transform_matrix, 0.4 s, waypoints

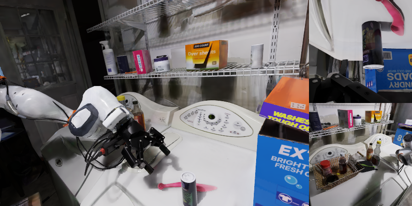R 442 -171 109, 18 -76 -62, 97 23 0, 88. Camera 198 -479 417, 60 75 -29, 75 -65 -12
matrix: -0.145 0.972 0.184 0.442 0.603 0.234 -0.762 -0.171 -0.784 0.001 -0.620 0.109; gripper: 0.088

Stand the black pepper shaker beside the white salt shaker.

matrix: -0.148 0.972 0.183 0.451 0.606 0.236 -0.760 -0.207 -0.782 -0.002 -0.624 0.089; gripper: 0.089
